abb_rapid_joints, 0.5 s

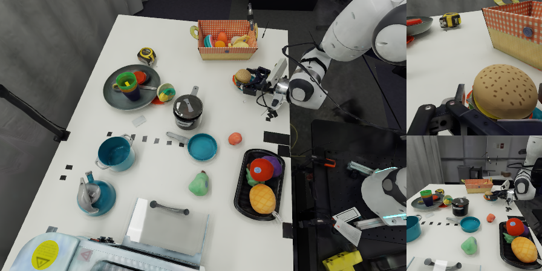R joints -41 45 -7 -123 155 112 11, 505 -441 44, 89 -39 -24, -41 -91 -2, 88. Camera 563 245 832, 7 -43 -90, -99 -16 0
MoveAbsJ [-41.2,45.4,-6.8,-122.9,155.3,112.1,11.1], vmax, fine, tool0;
g_MoveTo 88.0;

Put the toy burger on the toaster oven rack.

MoveAbsJ [-41.5,45.2,-6.5,-123.1,155.5,112.0,10.7], vmax, fine, tool0;
g_MoveTo 39.9;
